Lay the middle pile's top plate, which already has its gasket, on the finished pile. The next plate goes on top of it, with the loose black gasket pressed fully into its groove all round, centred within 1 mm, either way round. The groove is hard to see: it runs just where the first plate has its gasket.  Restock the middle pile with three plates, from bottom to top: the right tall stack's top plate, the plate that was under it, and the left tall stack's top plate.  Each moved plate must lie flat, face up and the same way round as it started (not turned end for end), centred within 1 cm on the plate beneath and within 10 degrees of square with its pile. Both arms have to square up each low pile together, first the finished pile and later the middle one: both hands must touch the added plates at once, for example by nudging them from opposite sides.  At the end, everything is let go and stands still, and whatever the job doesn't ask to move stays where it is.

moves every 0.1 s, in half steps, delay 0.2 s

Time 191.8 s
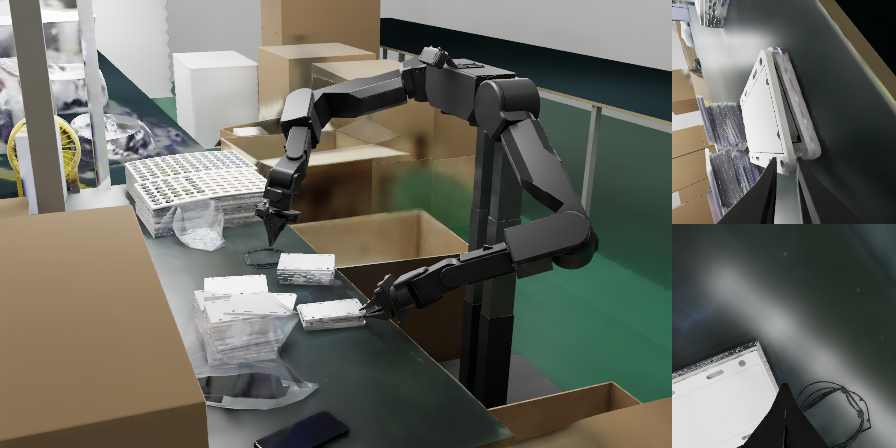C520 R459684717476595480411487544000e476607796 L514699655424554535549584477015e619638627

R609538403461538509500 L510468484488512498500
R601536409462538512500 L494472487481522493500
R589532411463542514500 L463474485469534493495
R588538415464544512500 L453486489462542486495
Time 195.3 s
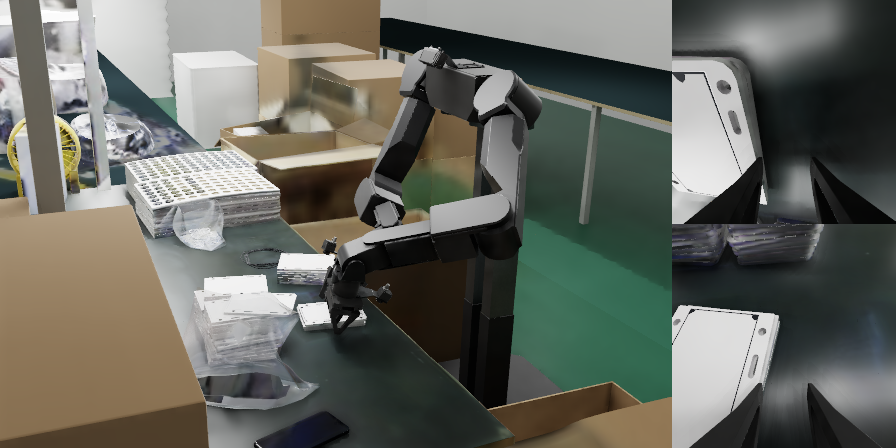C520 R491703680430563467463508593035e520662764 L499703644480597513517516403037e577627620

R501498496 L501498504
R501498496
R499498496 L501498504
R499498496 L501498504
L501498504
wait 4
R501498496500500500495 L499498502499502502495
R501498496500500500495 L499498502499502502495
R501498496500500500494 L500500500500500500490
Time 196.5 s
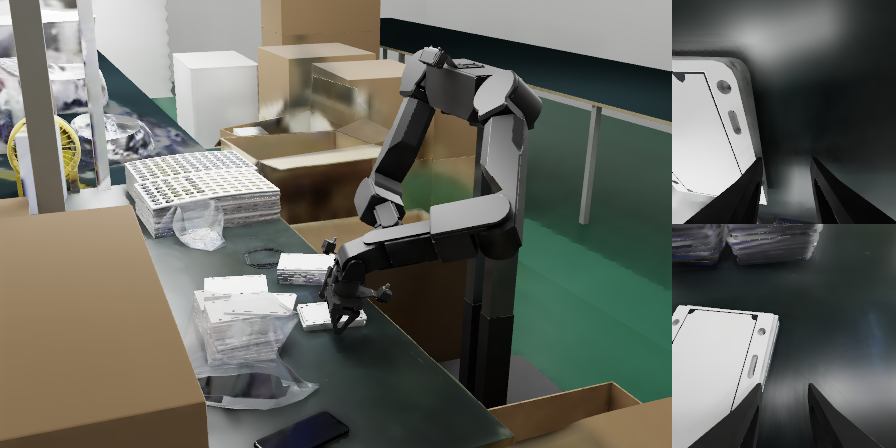C520 R491703680430564467464508593035e520662764 L499703644480597513517516403036e577627620

R501498498498500499494 L500502494498498499490
R501500498500500500494 L501502492498498499490
R499500502500500500494 L500502494498500499490
R497500501499500502494 L501502492498498499492
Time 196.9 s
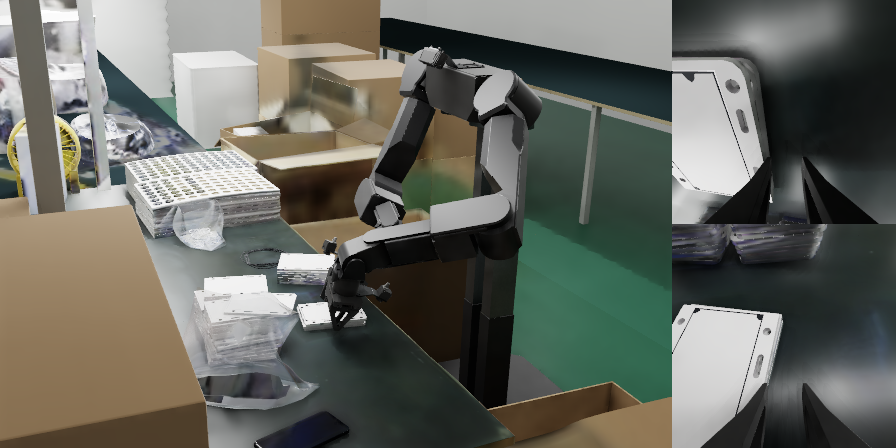C520 R492703680431564467463508593025e520662764 L498703646480597513516517403022e577627620

R499502504500502500494 L501502492
R499502504500500500494 L500502494
R498500499500500500494 L499500496
L499500496
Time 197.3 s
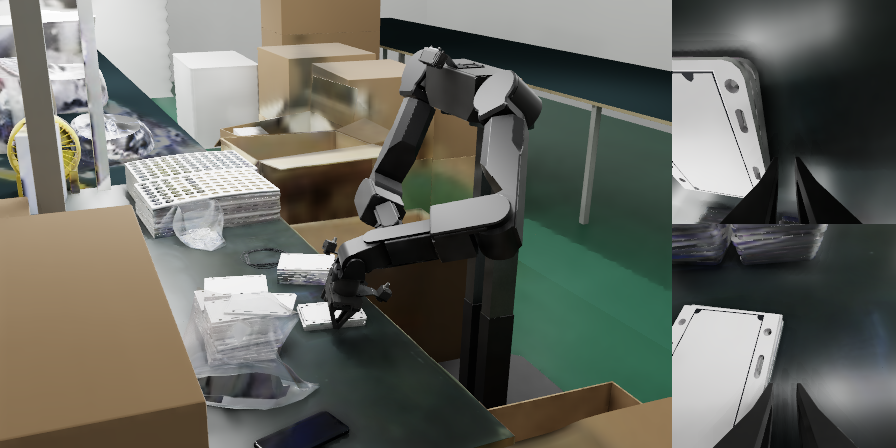C520 R492702680431564466463508592017e520662764 L498703646480597513516516403013e577627620

L499500496
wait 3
L501490492
L502480490
L491450488503494503500
L478420484504488506500
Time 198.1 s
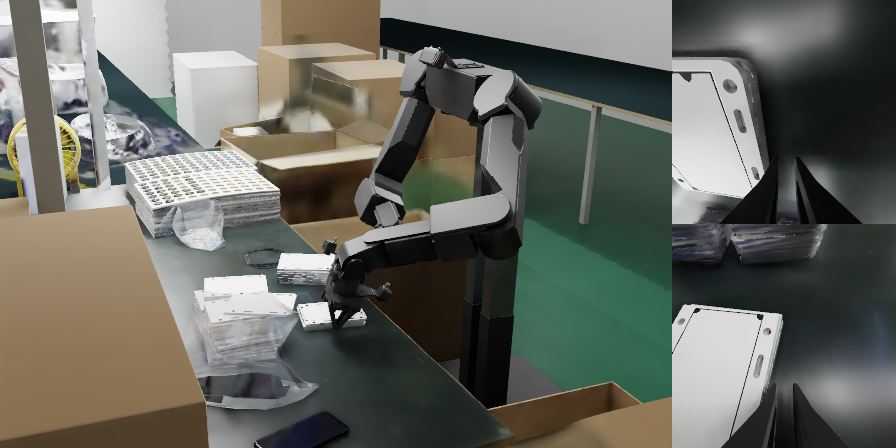C520 R491703680431564467463508593012e520662764 L499703645480597513516516403013e577626620

L437398498509472512500
L405396517514456516500
L384406543519454519495
L378418562522456521495
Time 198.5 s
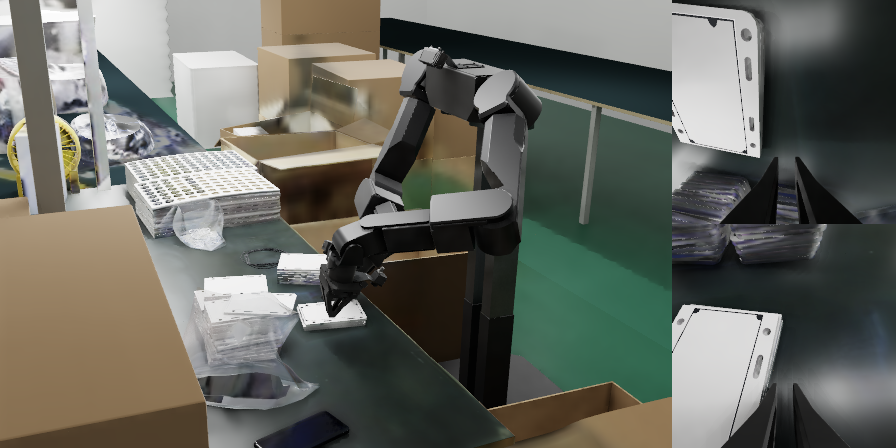C520 R491703680431564467463508593012e520662764 L493691640477597510534518408013e576624620

L377444551522450521500
L378468533521442518500
R501492504 L379492535524440515495
R499482508 L378498539524442515495
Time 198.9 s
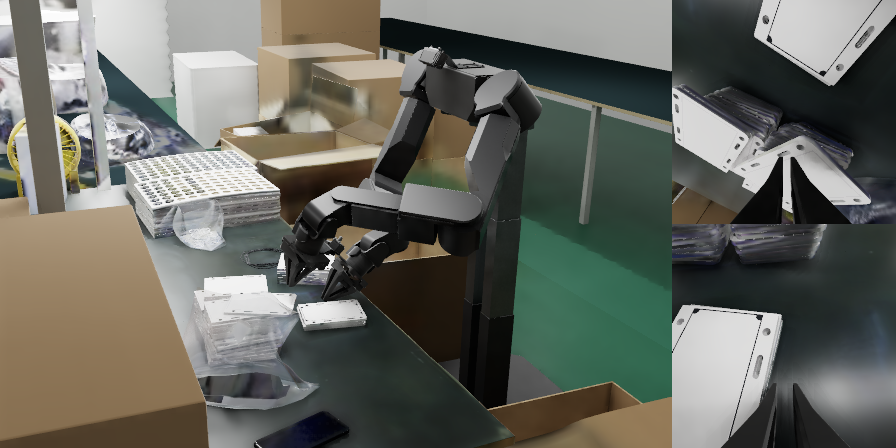C520 R491703680431564467463508593012e520662764 L470678648460591509562534430006e561629628

R495460513502494505500 L379502540526440516500
R488436515504490512500 L381502536527438514500
R473436516515480524500e434458512 L384508539529440513500
R473450511523470532500e430448505 L384510539529440513505
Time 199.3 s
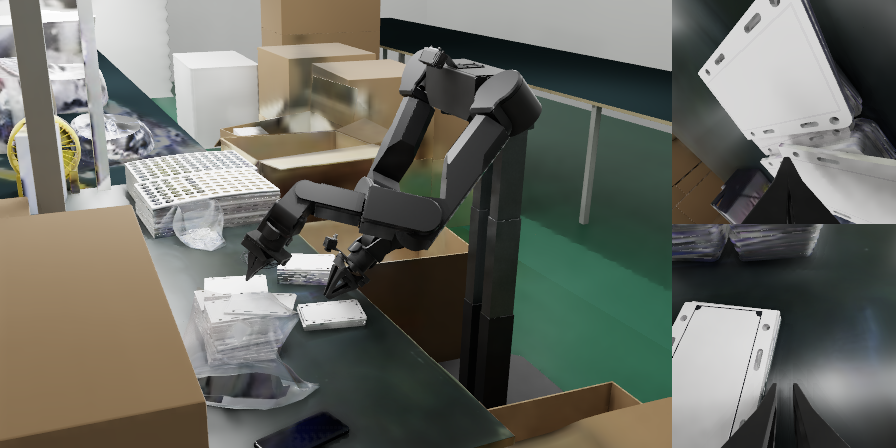C520 R492699681432566468463506593012e517659764 L446677653446584498580551467000e543637648

R476472513530466534507 L402520537528446510500
R469472516534462540507 L419532537528456506500
R467470516536462543508 L461542524520474499500
R469470516536462541505e446436504 L496548516512488490500
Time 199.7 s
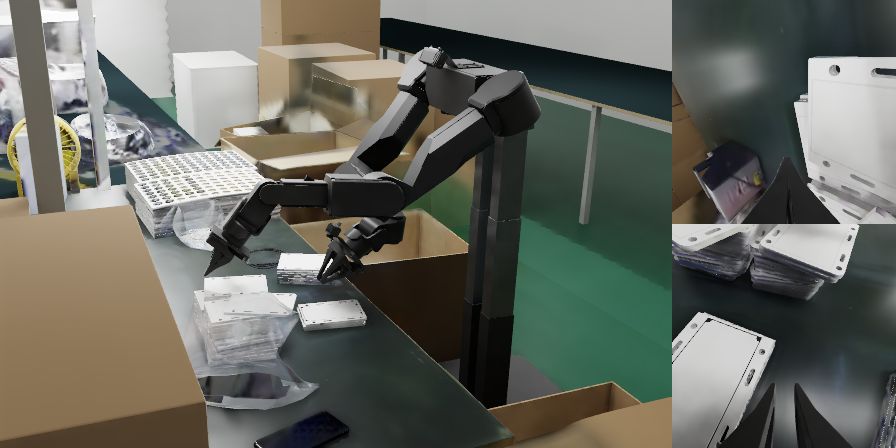C520 R488690682426557465447482583016e504649763 L422677658438577486577564507000e526632669

R474474514537462539506e455446512 L507536511507496492500
R470486523537468534500 L512526515506498494500
R469478521534464540505 L497502514
R469470516534464540500 L491492514505500504500
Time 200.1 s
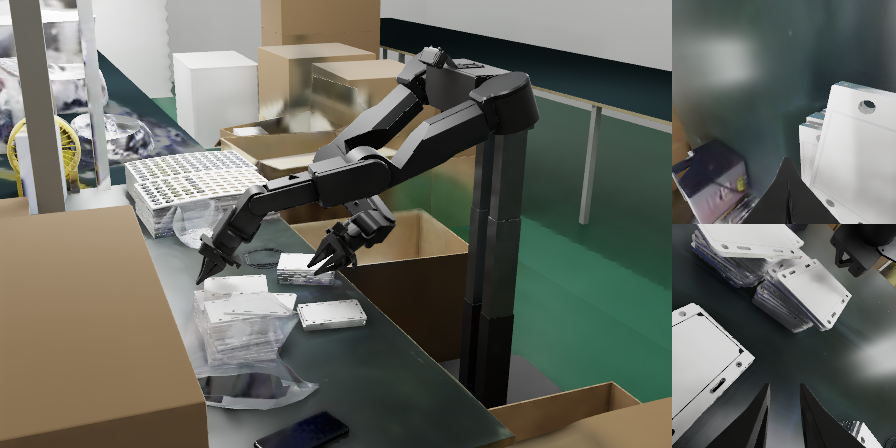C520 R483684683422546457438448558024e494635761 L419683659441579484578561517000e519622671

R471476521538466537500e461454537 L495496515
R472476520536466536500e465464549 L495498513
R466484530533472531500 L496498511
R469472521533466537500 L498498506
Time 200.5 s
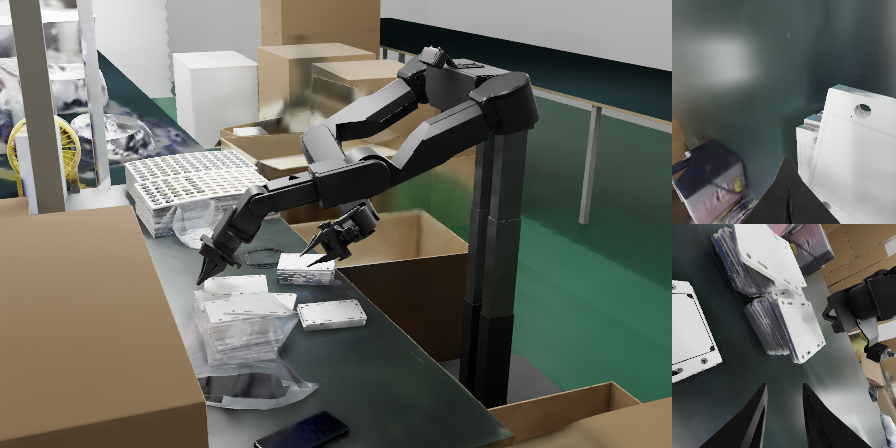C520 R479678683423535446446419523027e487622762 L419683660441579485577561518000e519622671

R469466514531466537500e469444538 L497496501
R472476518535468534500e472458547
R465496519523484519500 L498496499
R465490498514486516500 L498496499
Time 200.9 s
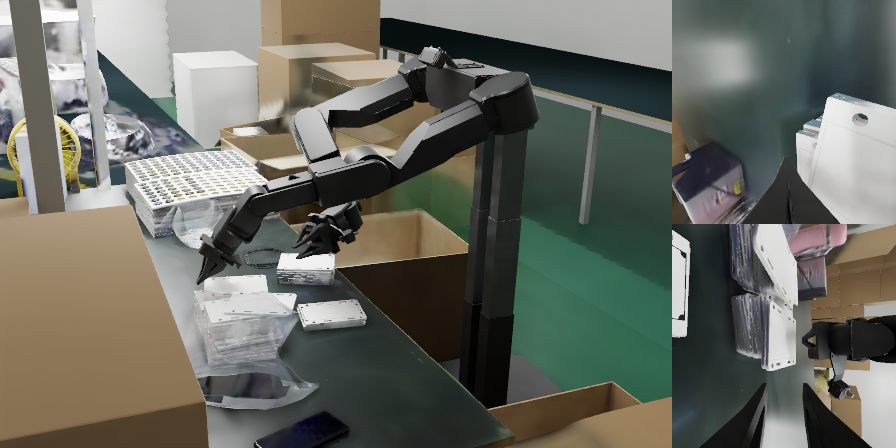C520 R474674684429531436468406490027e481613767 L419683661441579486577561518000e519622672

R470498494509492512500e497506520 L498496499
R472506496504500506500e501530528
R483510505497506497500
R484512515
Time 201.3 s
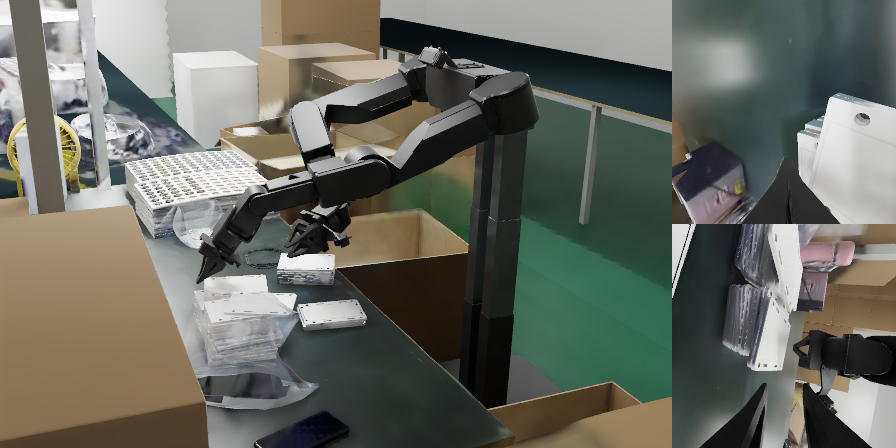C520 R470672682433530432480405478027e479610770 L419683661441579486577561519000e519622672

R488508517
R489510517
R490510516
R490508516
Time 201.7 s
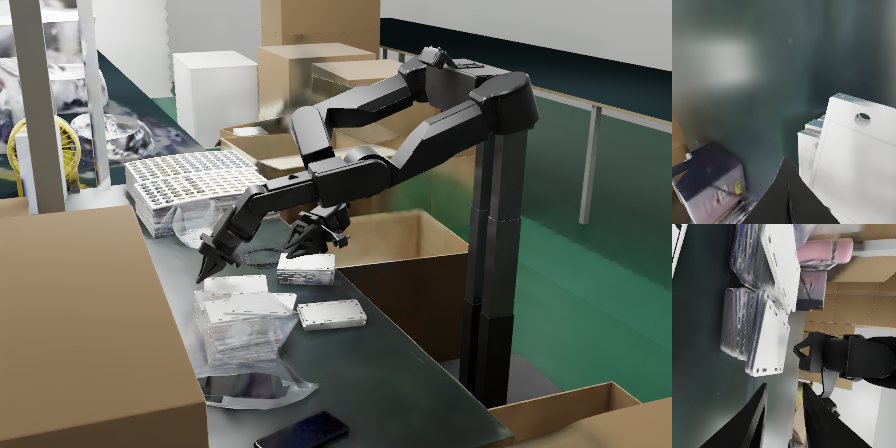C520 R469672681433530432478405480027e480613772 L419683661441579486577561519000e519622672

R493508514
R497506508
R501504503
hold
